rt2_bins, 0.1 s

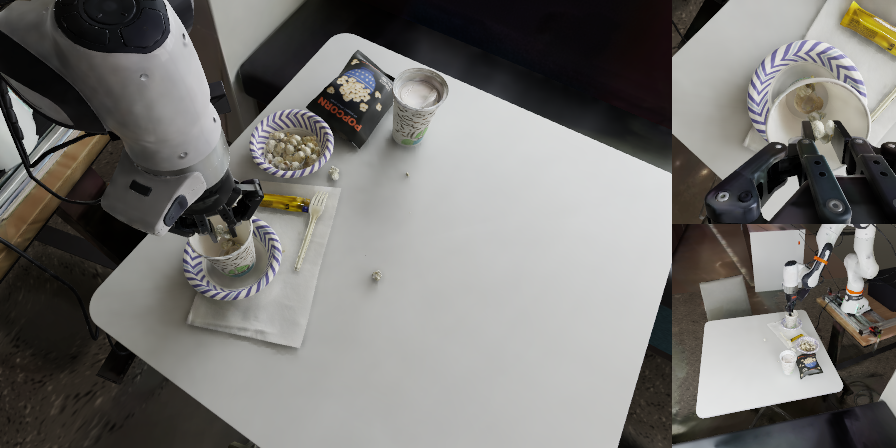R 472 -23 121, -2 1 -100, 75 66 -1, 22. Camera 712 -207 653, -17 42 -89, 92 38 1

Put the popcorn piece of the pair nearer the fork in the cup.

0 128 128 126 128 128 128 189
